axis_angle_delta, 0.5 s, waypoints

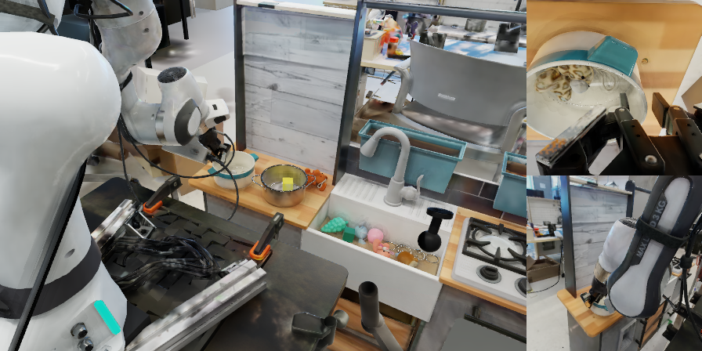R 607 228 36, 40 0 -92, -5 100 -2, 32. Camera -134 -390 663, 69 43 -58, 52 -85 -1

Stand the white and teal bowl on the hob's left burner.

position: 0.0 0.3 -0.3; rotation: 0.79 0.60 -0.14 1.2; gripper: 0.0
